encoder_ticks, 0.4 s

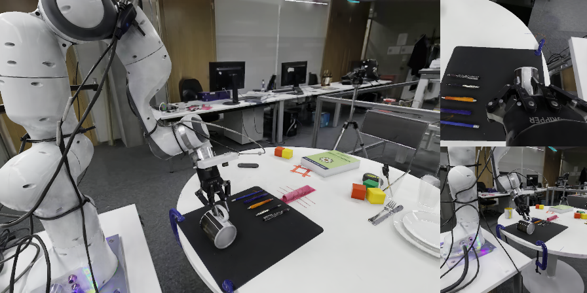R joints -19 6 29 -149 -58 133 -39, 403 -34 107, 4 -58 -81, -99 -10 2, 34. Camera 129 -579 578, 42 83 -36, 88 -47 -3
1828,2114,2379,349,1392,3567,1609,34

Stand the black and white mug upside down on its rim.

1777,2011,2258,262,1982,3806,960,34
